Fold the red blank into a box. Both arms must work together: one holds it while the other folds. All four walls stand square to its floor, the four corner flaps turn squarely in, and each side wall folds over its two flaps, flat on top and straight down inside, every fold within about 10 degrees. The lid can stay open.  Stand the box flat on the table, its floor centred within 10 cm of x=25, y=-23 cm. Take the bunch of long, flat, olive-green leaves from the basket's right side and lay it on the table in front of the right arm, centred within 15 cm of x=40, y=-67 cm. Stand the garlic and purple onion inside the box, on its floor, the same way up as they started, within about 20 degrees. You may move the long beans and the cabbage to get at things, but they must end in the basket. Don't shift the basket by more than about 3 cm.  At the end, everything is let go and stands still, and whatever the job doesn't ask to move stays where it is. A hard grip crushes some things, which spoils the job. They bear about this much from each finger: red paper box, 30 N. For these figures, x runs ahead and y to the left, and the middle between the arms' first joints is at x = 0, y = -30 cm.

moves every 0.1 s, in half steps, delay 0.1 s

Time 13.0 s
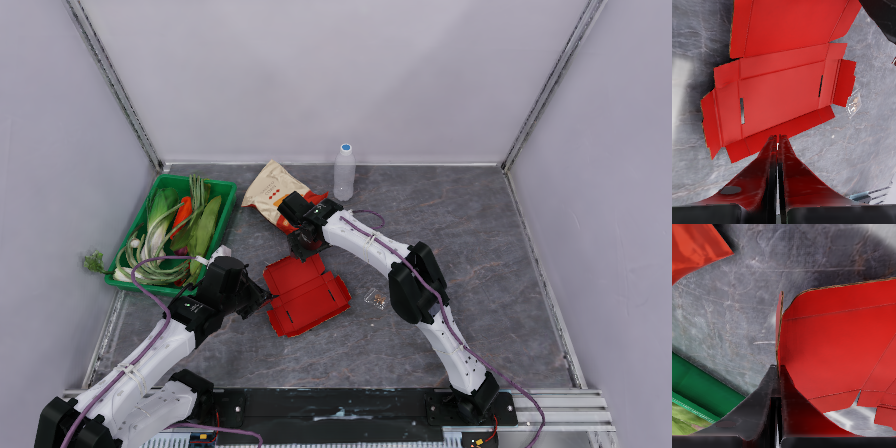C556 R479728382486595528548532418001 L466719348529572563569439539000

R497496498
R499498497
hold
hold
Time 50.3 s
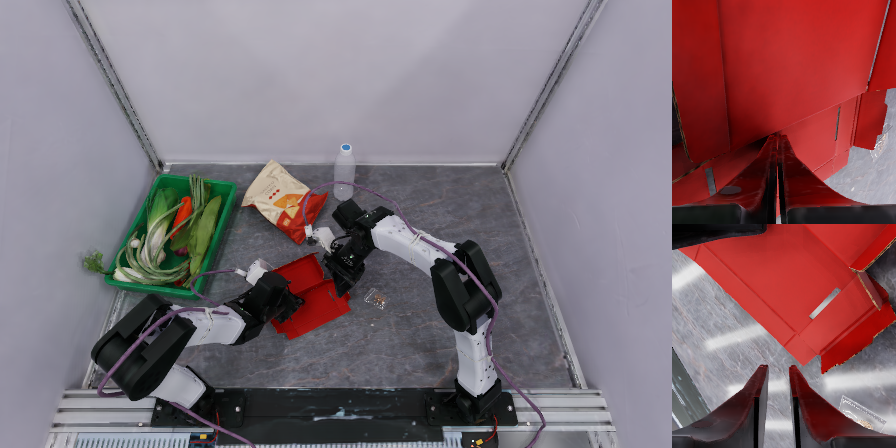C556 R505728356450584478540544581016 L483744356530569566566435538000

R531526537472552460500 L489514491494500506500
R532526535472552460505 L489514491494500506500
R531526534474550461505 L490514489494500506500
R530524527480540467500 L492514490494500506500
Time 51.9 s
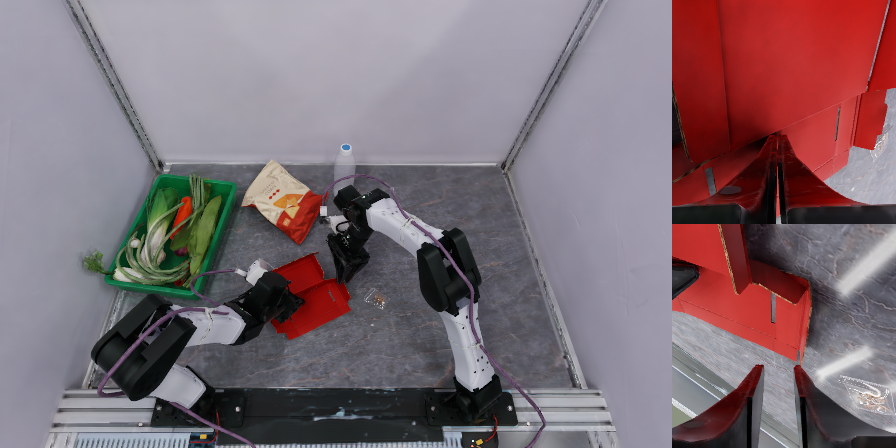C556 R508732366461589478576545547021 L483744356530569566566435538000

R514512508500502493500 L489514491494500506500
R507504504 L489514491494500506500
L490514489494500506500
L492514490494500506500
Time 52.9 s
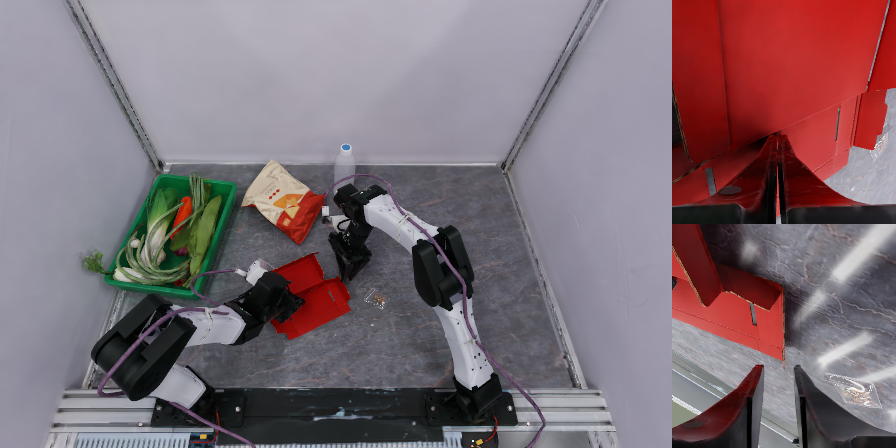C556 R510734368468591474580541544021 L483744356530569566566435538000

R490516501487492495500 L489514491494500506500
R492508498492492498500 L489514491494500506500
R492508490496494500500 L490514489494500506500
R495512481496494500500 L492514490494500506500
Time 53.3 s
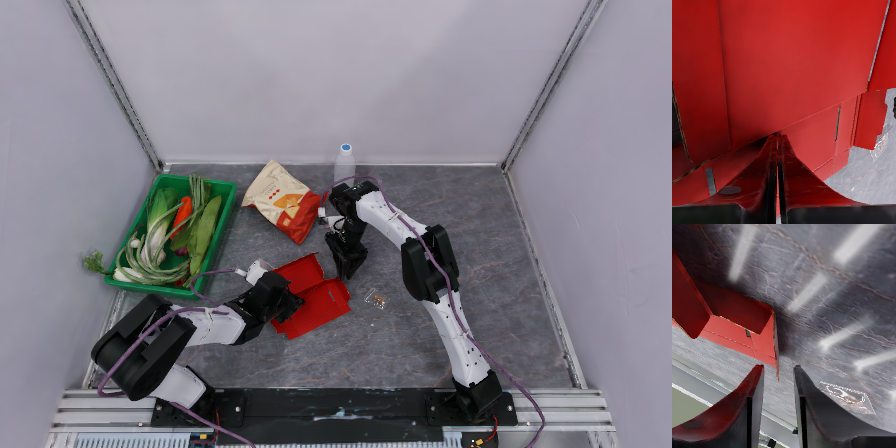C556 R509737371471590468580541543021 L483744356530569566566435538000

R493516477496494500500 L490514489494500506500
R491520476496494500500 L489514491494500506500
R490524473494494499500 L490514489494500506500
R491526476496494500500 L490514489494500506500
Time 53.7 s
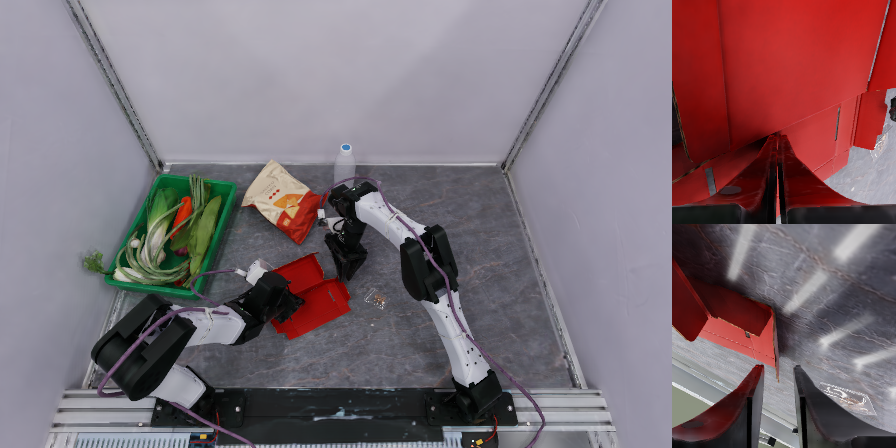C556 R509738370472590467580541543021 L483744356530569566566435538000

R491528476494494499500 L492514490494500506500
R493526477494494499500 L490514489494500506500
R492522482496496500500 L489514491494500506500
R494518483 L489514491494500506500
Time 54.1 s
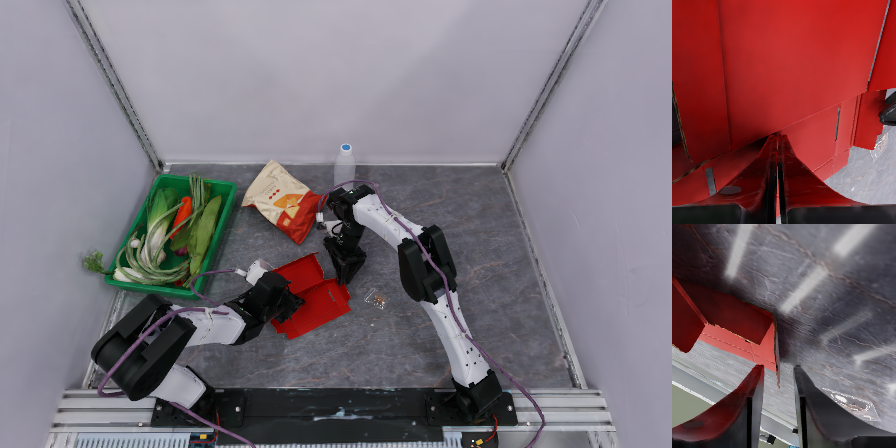C556 R509739368473590466580541544021 L483744356530569566566435538000

R493514484 L489514491494500506500
R493512484 L490514489494500506500
R495510485497496501479 L492514490494500506500
R494508487497496501479 L492514490494500506500
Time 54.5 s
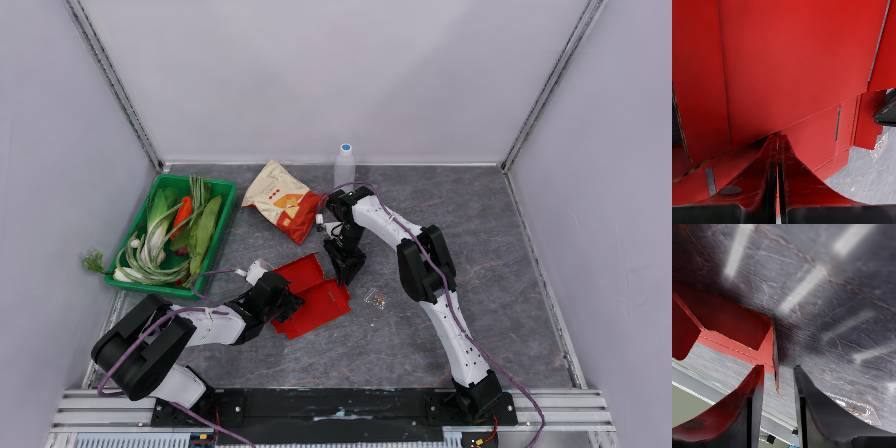C556 R508741368473590465580541544017 L483744356530569566566435538000

R496504491499498502487 L490514489494500506500
R497502494 L489514491494500506500
R497502494 L489514491494500506500
R494496494 L490514489494500506500
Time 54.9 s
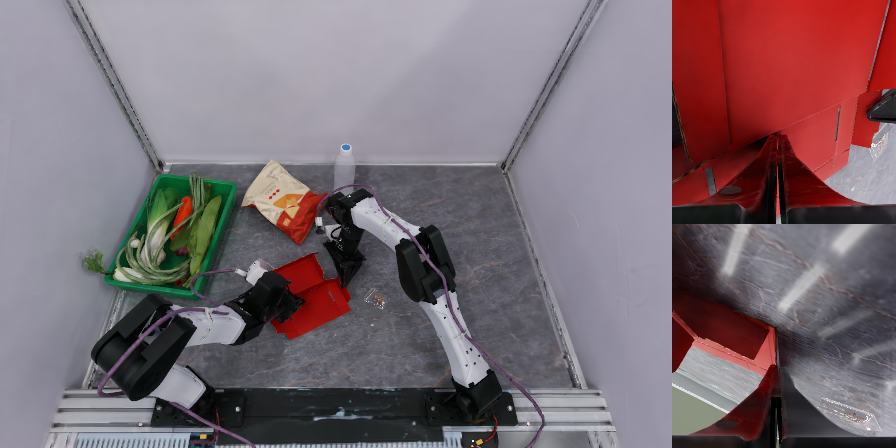C556 R509742367474590465580540544001 L483744356530569566566435538000

R494496494 L492514490494500506500
R496496495 L492514490494500506500
R496496495 L489512491494500506500
R496496495 L489514491494500506500
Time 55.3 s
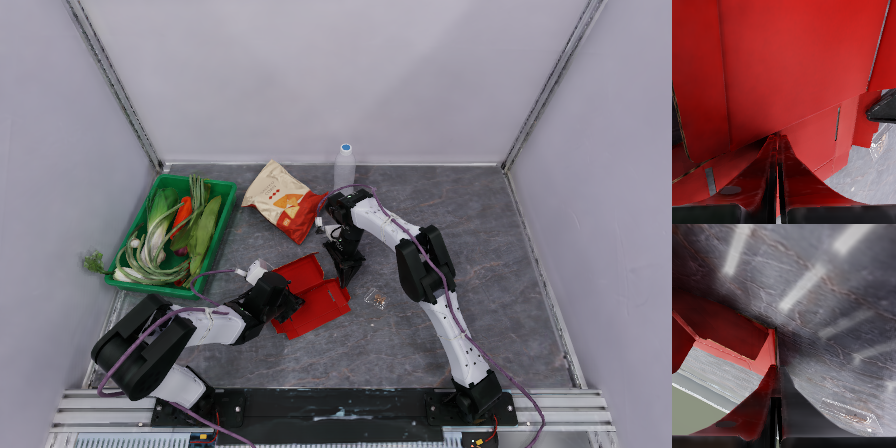C556 R508742367474590465580541544001 L483744356530569566566435538000

R496496495 L489514491494500506500
R496496495 L492514490494500506500
R498496496 L492514490494500506500
R498496496 L492514490494500506500
R498496496 L489514491494500506500
R498496496 L489514491494500506500
R498496496 L490514489494500506500
R498496496 L492514490494500506500
R498496496 L492514490494500506500
R498496496 L489512491494500506500
R498498496 L479506473487506511500
R498498496 L470498457479510516500
L464482446476514516500
R506498506 L463466448478514513500
R517498519504504498500 L459446455485512505500
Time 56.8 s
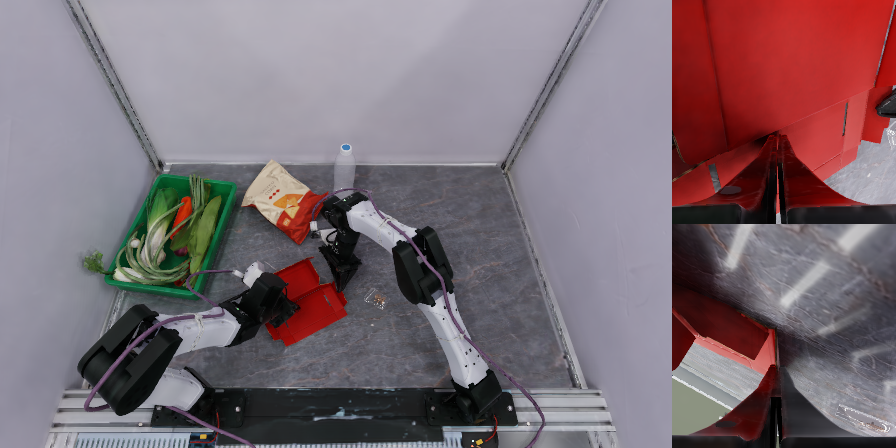C556 R505742363473588462578544545001 L479744350527576559572443540000

R521498524505506496500 L459424464492510498500
R518498520505504496500 L476422486501506491500
R515498518505504496500 L487402502513504482500
R509498512505502496500 L493388512519504476500
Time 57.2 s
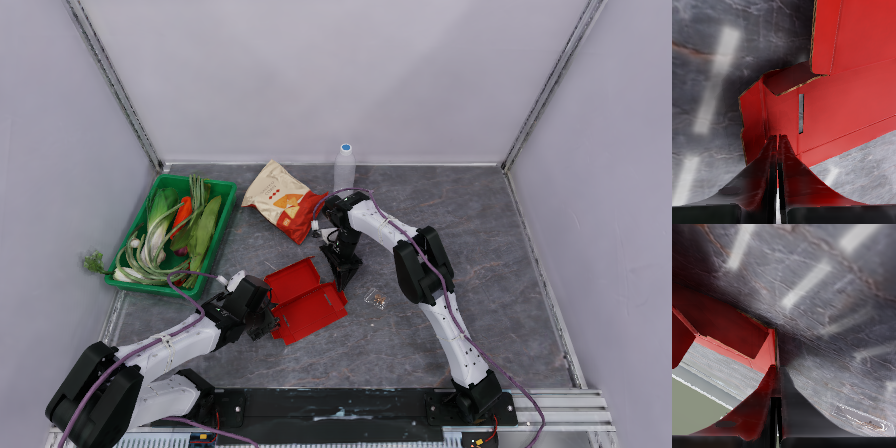C556 R507742365472588462578544544001 L467743337521587545579458544000

R503498506 L499382525525504473500
R491502520511500502500 L502364548536496470500
R480506534518500506500 L504356565544492468500
R481506533518500506500 L513372568542492469500
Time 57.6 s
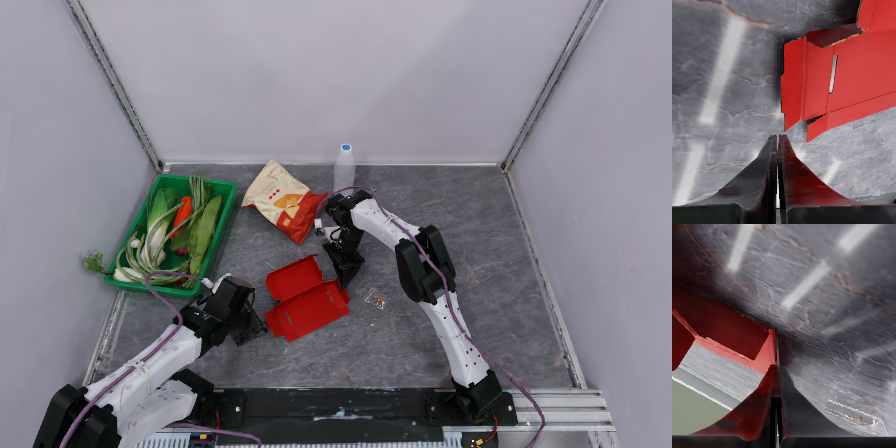C556 R508742366473589463579543544001 L461736333521587544579458545000

R472510544523500512500 L509362575547488467500
R473512538519500511500 L517378570544492473500
R475502534533500519500 L522388569543494474500
R477490531546500525500 L528398567543496474500
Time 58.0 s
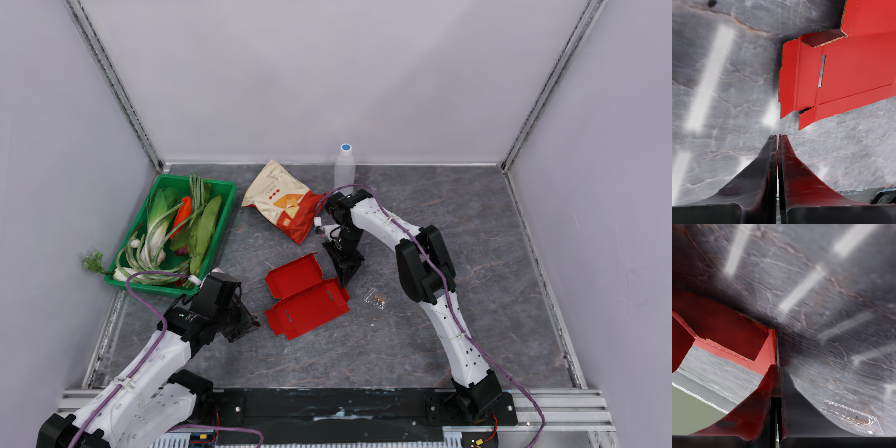C556 R508742367472590465579542545001 L458730334522585548576454546000

R479482527558500532500 L530406567540498475500
R478476526561500534500 L530406567540498475500
R474474529563500535500 L530406567540496475500
R472474528563500535500 L529412566539496477500
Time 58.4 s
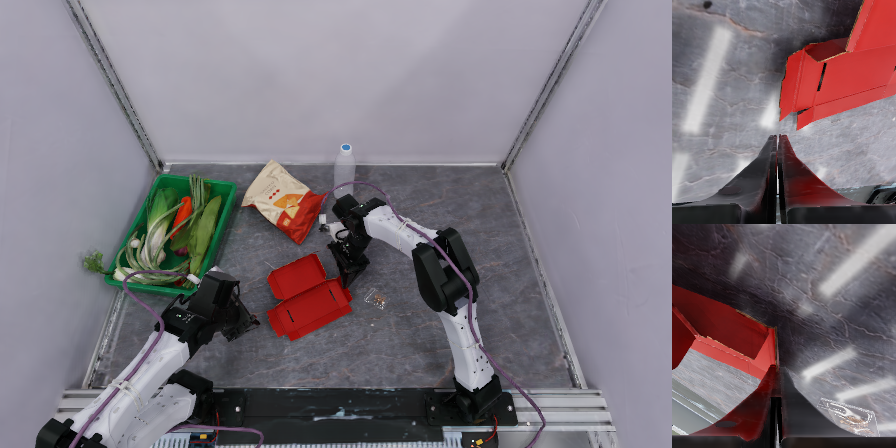C556 R510738366463592483575539553001 L458728335523584549575452545000

R470474527563500535500 L525430556533496480500
R470472524562500537500 L519452546525498485500
R468470523564500538500 L514468536518498490500
R468468523565500539500 L512476528514498492500
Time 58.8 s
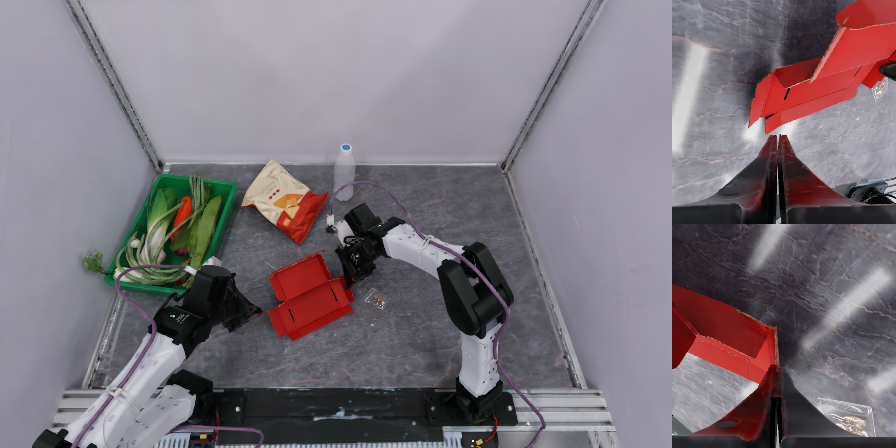C556 R511735364453588506571534562001 L460721340528577558572443541000

R468464523565498539500 L510482522512498495500
R469460526567498540500 L507488516509498496500
R471460522564498540500 L504494509
R474460517565498539500
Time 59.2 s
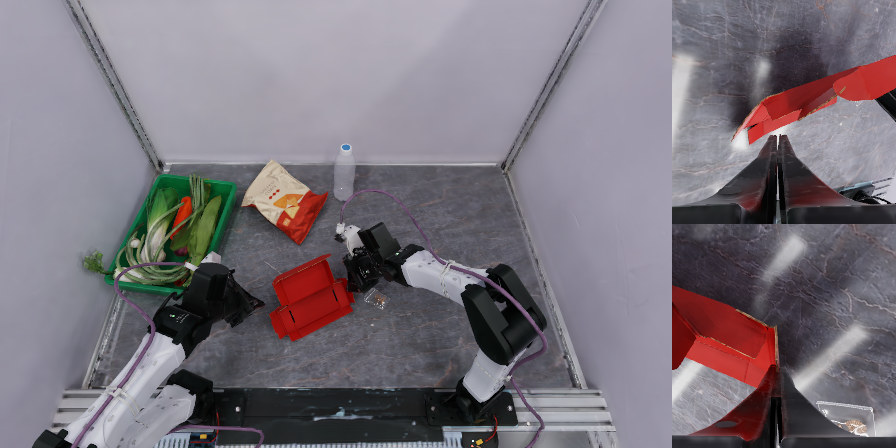C556 R512733362442577526567527569001 L461718343530572562569439538000

R476460514565498539500 L500504500
R477458512565498539500 L499506497
R479460511565498539500 L498506496
R482458508565498539500 L498506496
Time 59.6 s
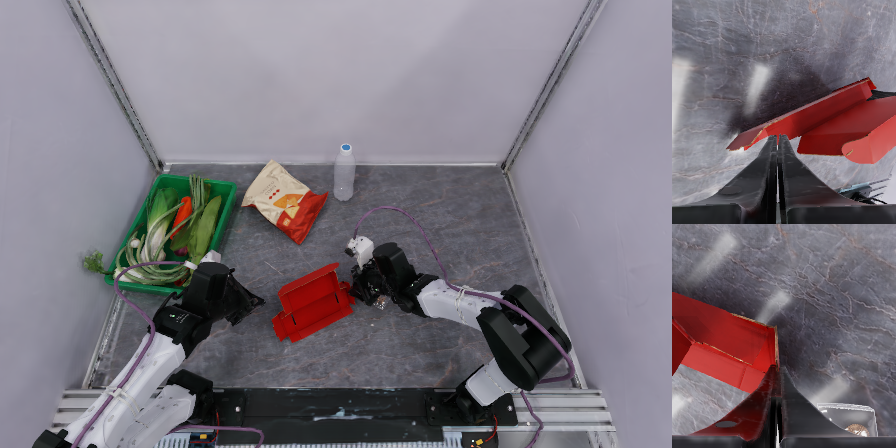C556 R513732359433561542564519575001 L462717344531571563569438537000

R484462504565498539500 L498506496
R486464501565498536500 L498506496
R488474500553498529500 L498506496
R490482501541498522500 L498506496
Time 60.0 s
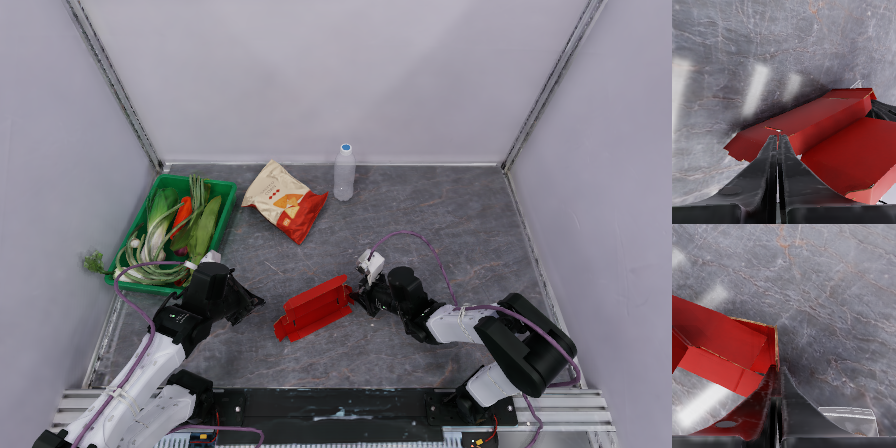C556 R514731356426540553561509579001 L462717344531571563569438537000

R490488501530498516500 L498506496
R494494499523498512500 L498506496
R496498495520498509500 L498506496
R500504493517498507500 L498506496
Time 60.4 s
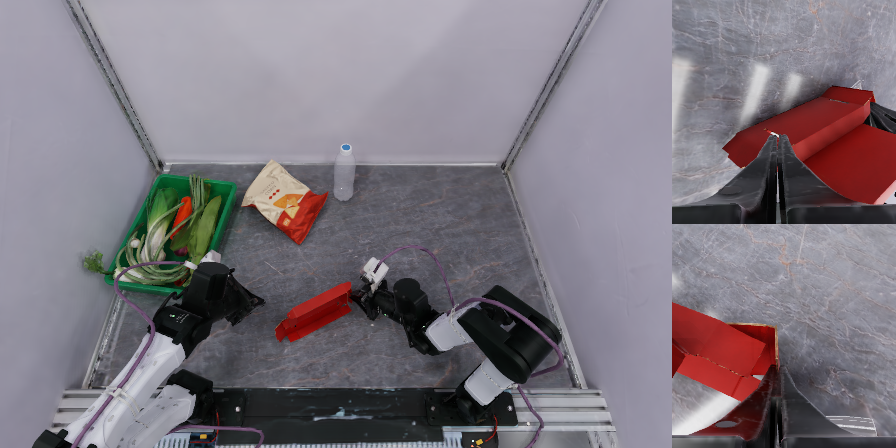C556 R514731356423529557560504580001 L462717344530571563569438537000

R502508489515500506500 L498506496
R502510489511500504500 L498506496
R501508491508500502500 L498506496
R501510491 L499506497
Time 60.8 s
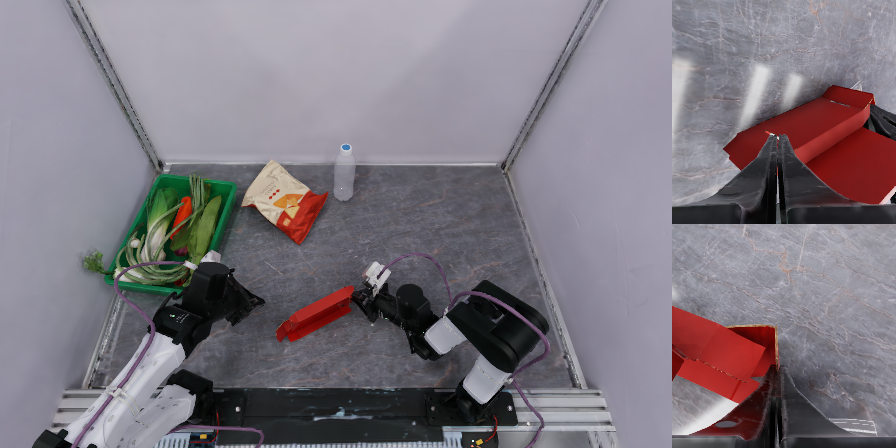C556 R514731356422524558560502580001 L462717344530571563569438538000

R502510492 L499506497
R502510492 L499504497
R501510491 L499504497
R502510492
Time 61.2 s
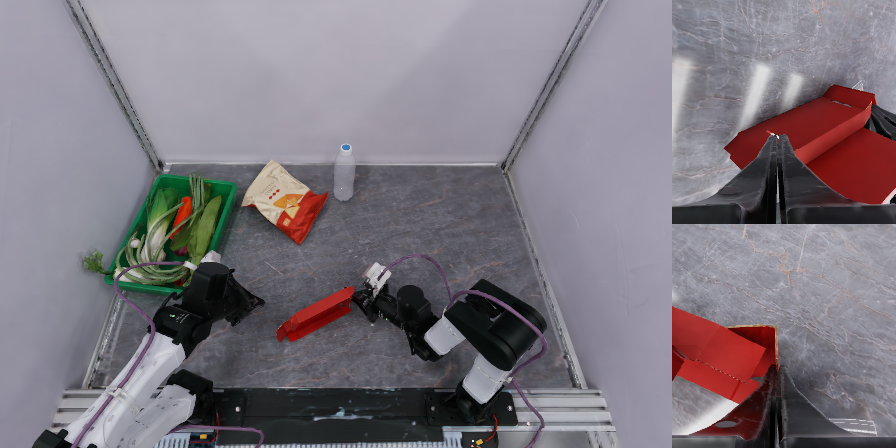C556 R514730356422523559560501580001 L461717343530572563569438538000

R501510494
R501510494
R500510496
R500510496
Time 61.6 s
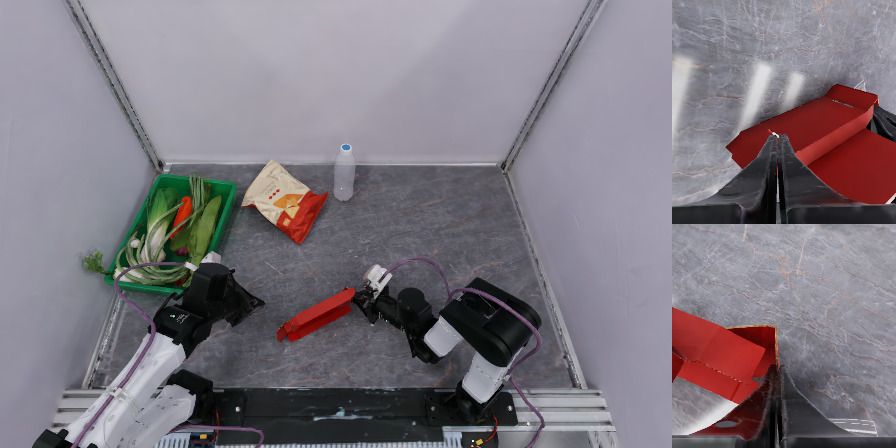C556 R514730355422521559561500580001 L461718343530572562569438538000

R500510496
R500508496
R500508496
R502510497
R502508497
R502508497
R502508497
R502508497
R500506500483498490500
R498504503469498482500
R495504509457498475500
R496508511449500472500
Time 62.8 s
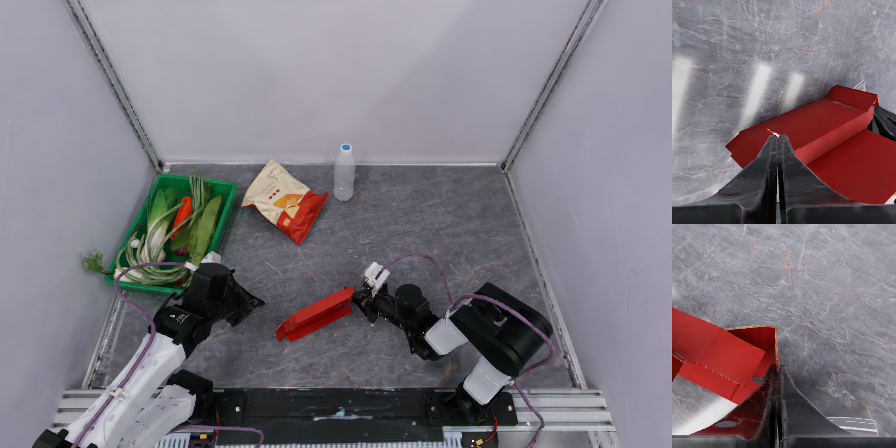C556 R513730355423528557560502580001 L461718343530572562569438538000

R498510515446502473500
R502510513444504474500
R503508511445502475500
R504508509446502473500
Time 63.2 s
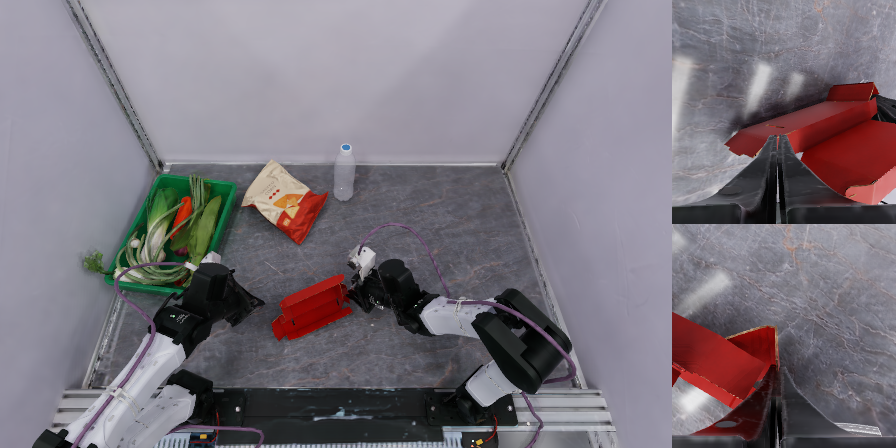C556 R511731358428551547560512579001 L461718343530572562569438538000

R501508510447504476500
R500508512447504476500
R501508510446506477500
R501510510444506476500
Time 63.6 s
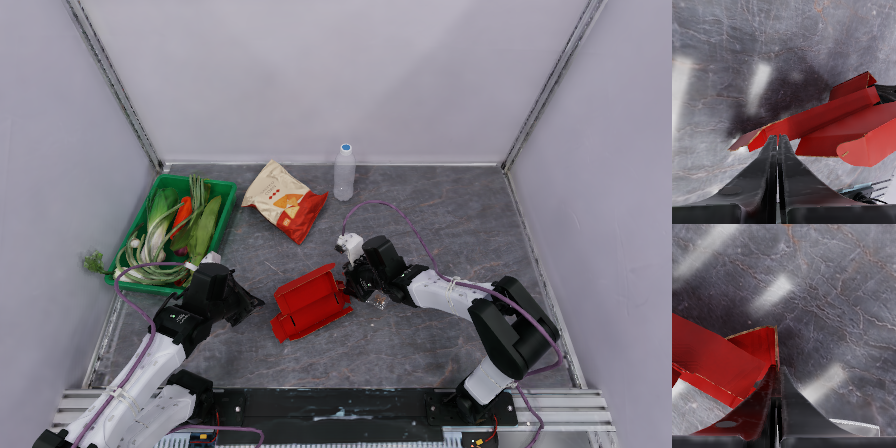C556 R509732360437571532562521576001 L461718343530572562569438538000

R502510508444508476500
R502510508444508476500
R503510506446508477500
R504510505447508476500
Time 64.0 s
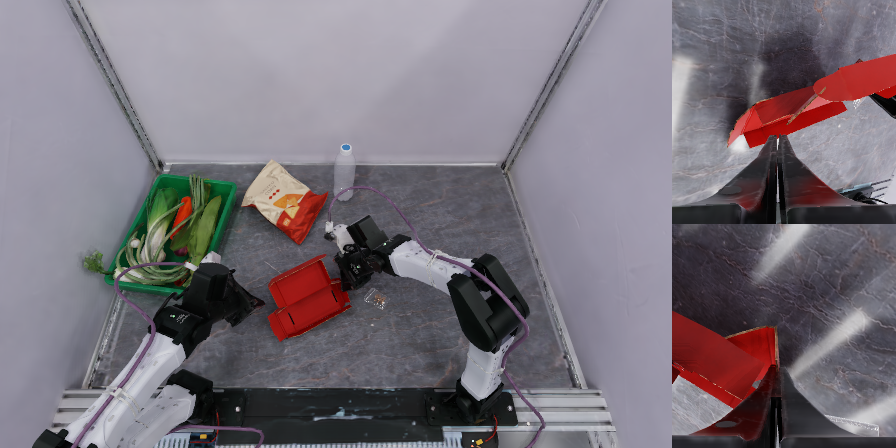C556 R508735363447584513565530569001 L461718343530572562569438538000

R504512505447510476500
R506514506448510474500
R507512504450510475500
R508512502453510477500
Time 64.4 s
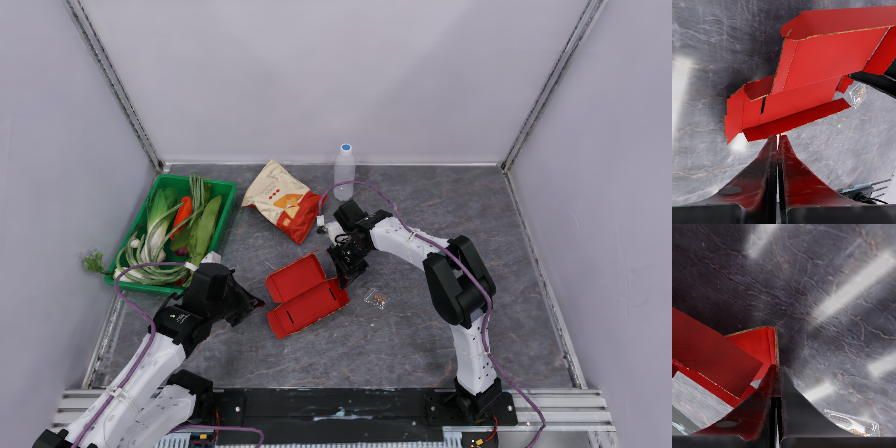C556 R507738365459591491570537560001 L461718343530572562569438538000

R508510502462508482500
R508510502465508481500
R505510508465508481500
R501506514471508485500
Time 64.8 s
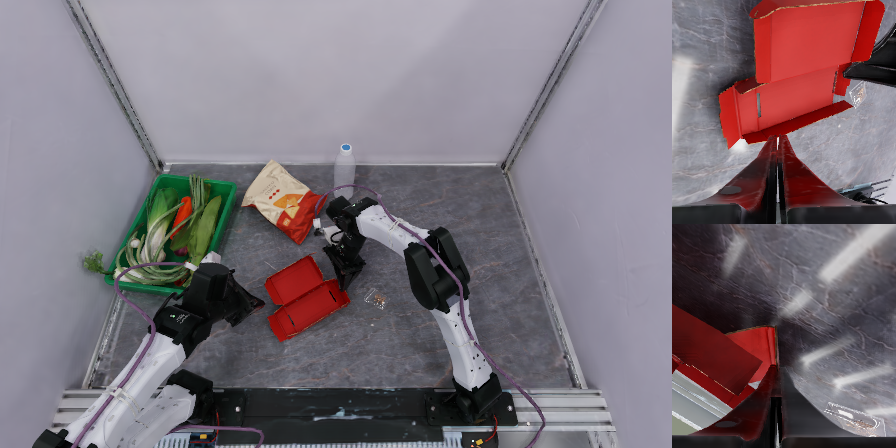C556 R508741364470591472576541551001 L461718343530572562569438538000

R500500516482508492500
R500496516494508499500
R500496516500508500500
R498498520503508502500
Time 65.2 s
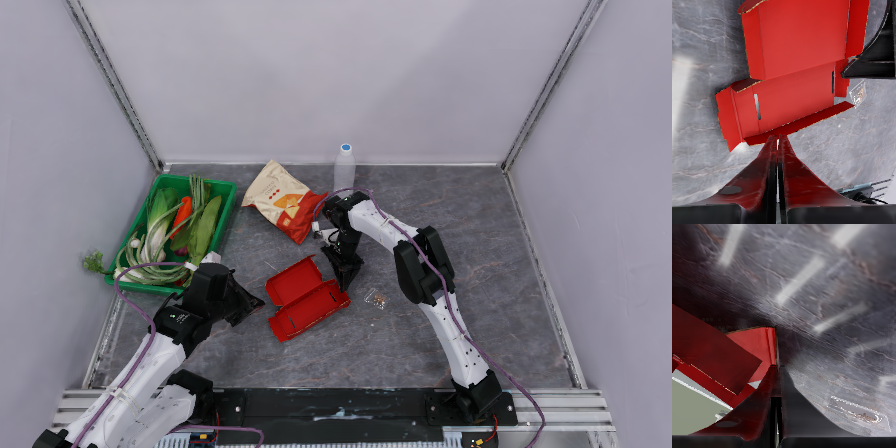C556 R508742363476589462578541546001 L461718343530572562569438538000

R495498525505508503500
R494498526507508504500
R492498525507506504500
R491498523509506505500
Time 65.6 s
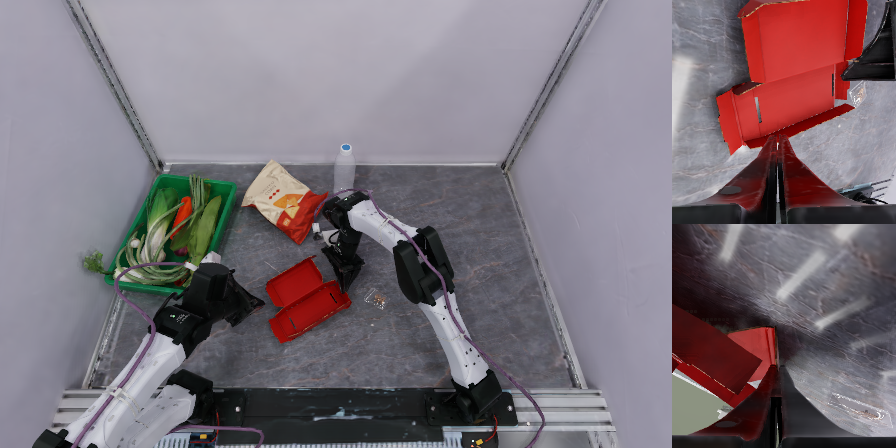C556 R508742363476589460579541546001 L461718343530572562569438538000

R492498521507504504500
R493498517507504504500
R493498512505502503500
R494498506
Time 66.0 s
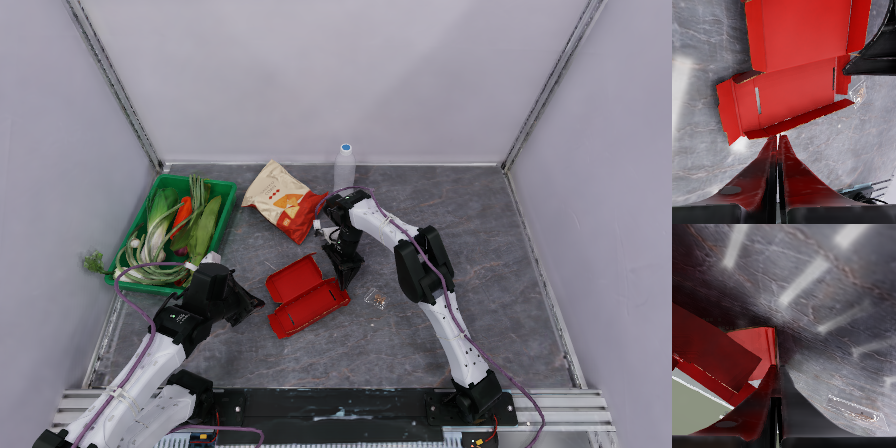C556 R508742365474589463579542545001 L461718343530572562569438538000

hold
hold
hold
hold
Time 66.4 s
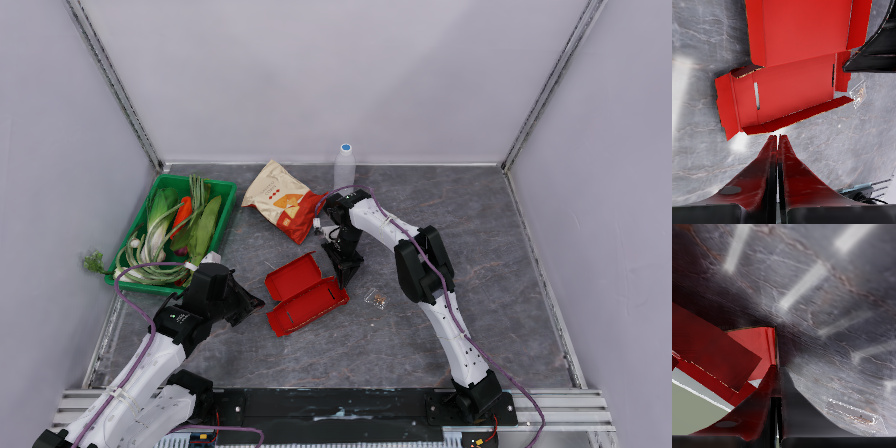C556 R507742366473589464579542545001 L461718343530572562569438538000

hold
L519502523506496497500
L537506547514490492500
L552506566521484489500
L560518563517486487500
L565522559516488489500
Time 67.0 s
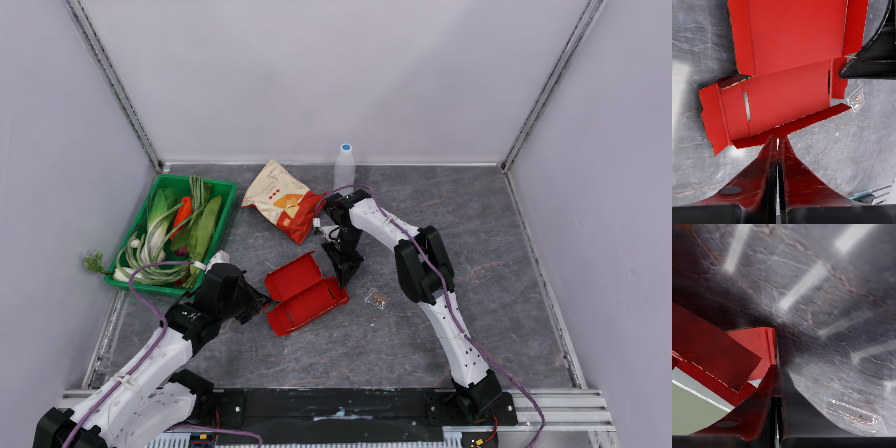C556 R507742366473589464579542545001 L466722347529571564569438537000

L557514550514490488500
L559516546514494488500
L561522543512494488500
L553520536511496490500
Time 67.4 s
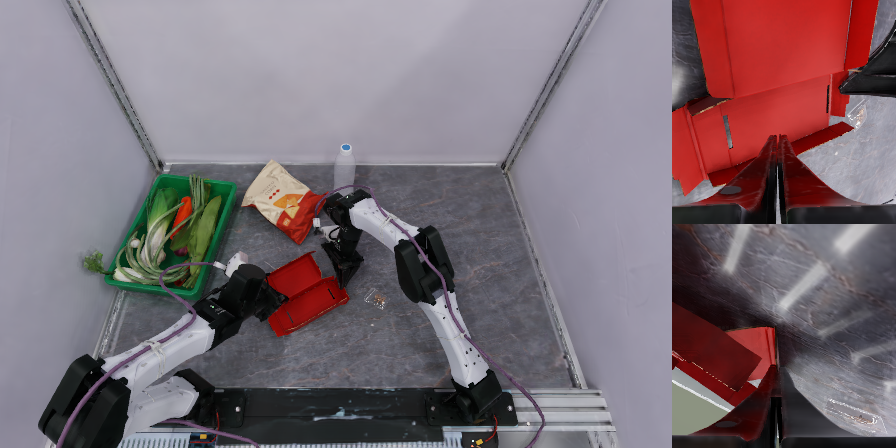C556 R507742366473589464579542545001 L475729351529570565568437538000

L546530525506498494500
L532528521506498494500
L527530518502498497500
R501500498 L523528512
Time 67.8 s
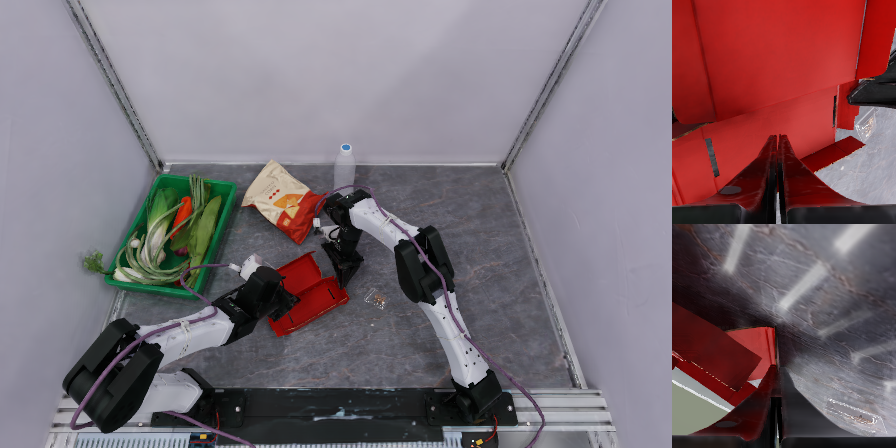C556 R507742366473589464579542545001 L481737353529571564569438538000

R504500500 L518518513505498496500
R508500502 L513512513506498494500
R506500501 L509506512506496494500
R507500500 L507506509505496496500
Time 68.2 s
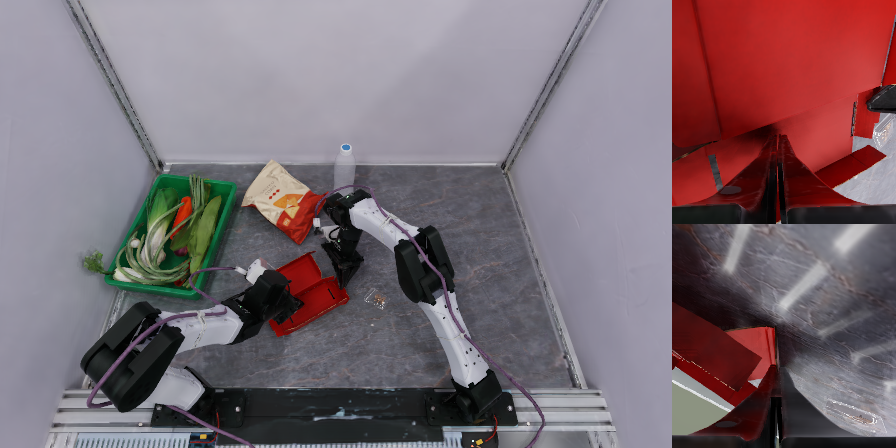C556 R508742366474590464579541545001 L482742353529572563569439538000

R503498499 L501508505
R503500499 L501510503501498498500
R503500499 L500512500498498499500
R503498499 L498516499
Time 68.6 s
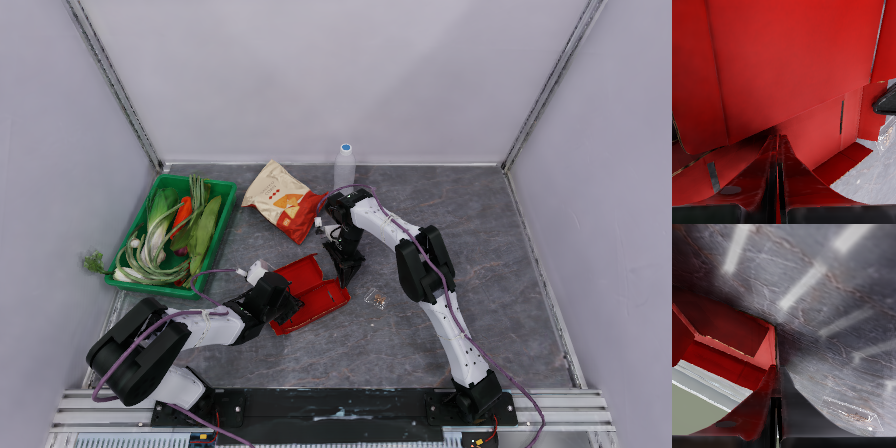C556 R508742367474590464580541544001 L483744354530571564569438538000

R503500499 L496520495496498502500
R504500498 L495518492494498503500
L493518491492498505500
L492518490492498505500
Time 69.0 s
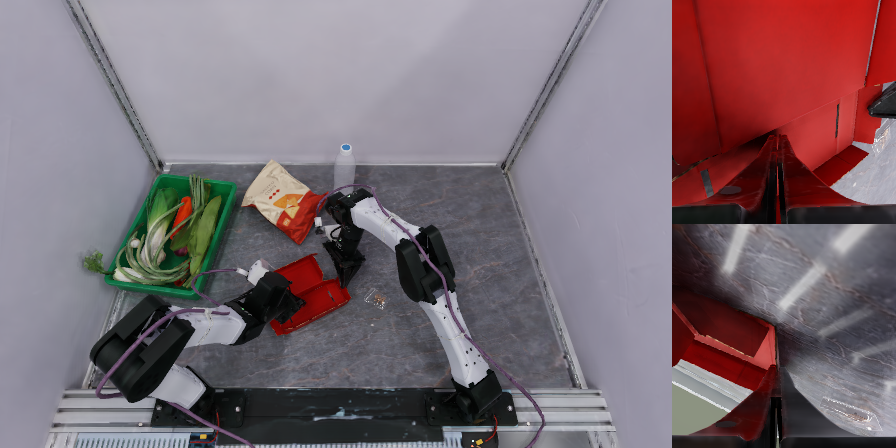C556 R508742367474590464580541544001 L483744355530570565568436537000

L492518490492498505500
L492518490492500505500
L490518489494500506500
L490518489494500506500
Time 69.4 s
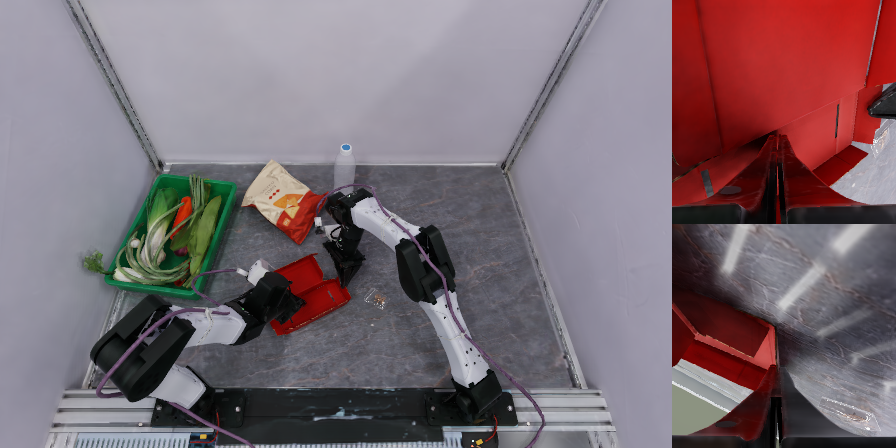C556 R508742367474590464579541545001 L483744355530570565567436538000

L491516488494500506500
L490516489494500506500
L490516489494500506500
L490516489494500506500
L490516489494500506500
L490516489494500506500
L490516489494500506500
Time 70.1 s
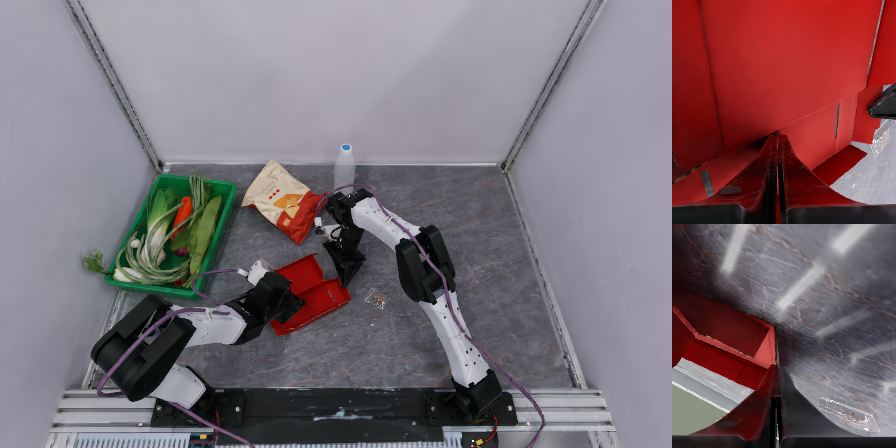C556 R509742367473590464579542545001 L483744355530570565567436538000

L490516489494500506500
L490516489494500506500
R501498498500500500514 L490516489494500506500
R501498498500500500507 L490516489494500506500
R501498498500500500505 L490516489494500506500
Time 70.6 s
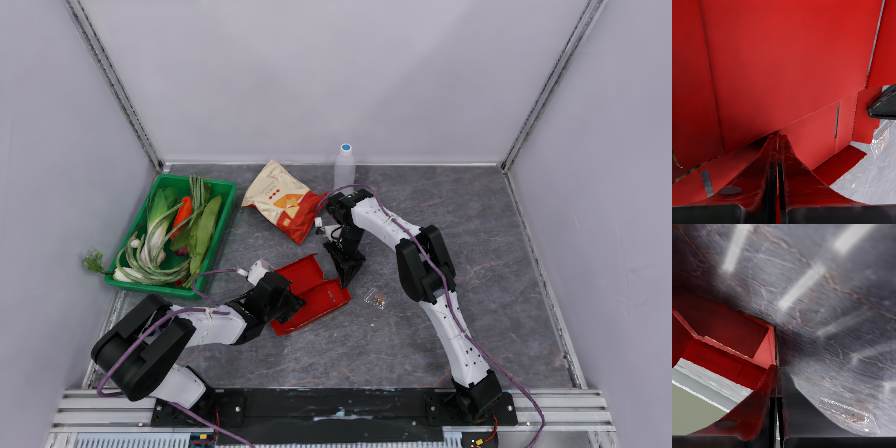C556 R509742366474589463579542545006 L483744355530570565567436538000

R494494506 L490516489494500506500
R492494509505500503500 L490516489494500506500
R494494510505500503500 L490516489494500506500
R493494512505500503500 L490516489494500506500
R503490499500498500517 L490516489494500506500
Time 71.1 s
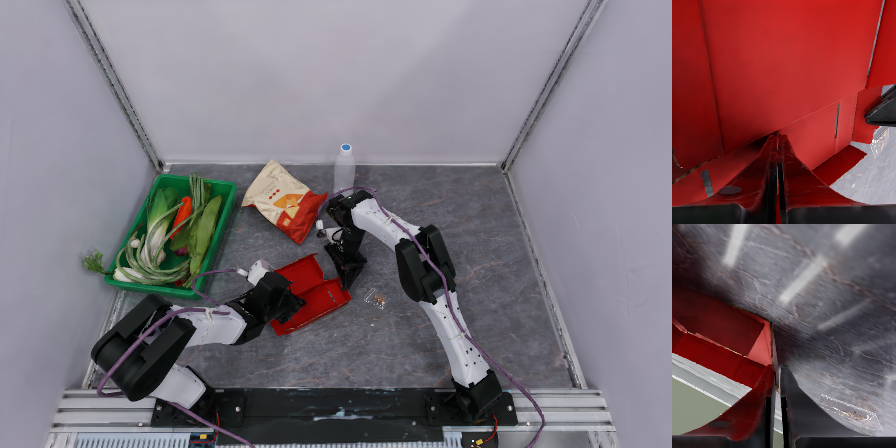C556 R510742365475589462580542544005 L483744355530570565567436538000

R510486487493496496517 L490516489494500506500
R508472514503494502513 L490516489494500506500
R504460544515492509500 L490516489494500506500
R499464553521490512500 L490516489494500506500
